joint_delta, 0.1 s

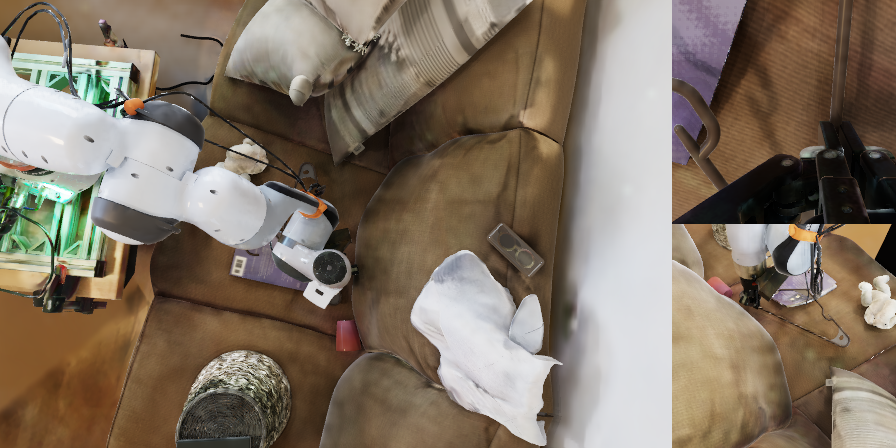R joints -14 79 -2 -80 10 162 49, 605 -181 178, 4 1 -100, 95 30 4, 6. Camera 612 -225 1406, -2 15 -99, 100 10 0

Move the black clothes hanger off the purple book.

R502468500456501501501494
